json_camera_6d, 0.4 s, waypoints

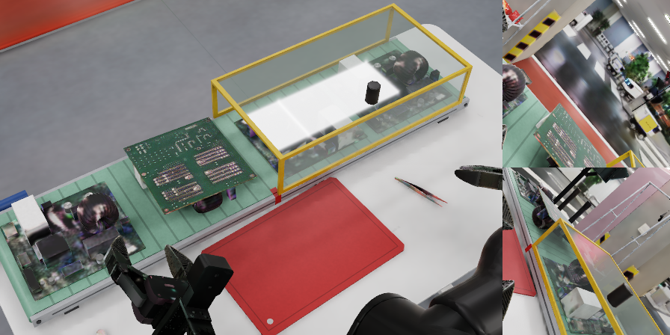R 373 8 1276, -91 -17 38, 40 -9 91, 48. L -177 115 1151, -36 -59 72, 78 24 58, 83. Camera 1128, 0 -65 -76
{"right": {"position": [0.373, 0.008, 1.276], "rotation": [0.121, -0.981, -0.153, 0.396, -0.094, 0.914], "gripper": 0.048}, "left": {"position": [-0.177, 0.115, 1.151], "rotation": [0.513, -0.773, -0.374, 0.779, 0.236, 0.581], "gripper": 0.083}}

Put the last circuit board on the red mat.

{"right": {"position": [0.373, 0.009, 1.276], "rotation": [0.121, -0.981, -0.153, 0.396, -0.094, 0.914], "gripper": 0.049}, "left": {"position": [-0.171, 0.122, 1.176], "rotation": [0.794, -0.532, -0.294, 0.579, 0.512, 0.635], "gripper": 0.067}}
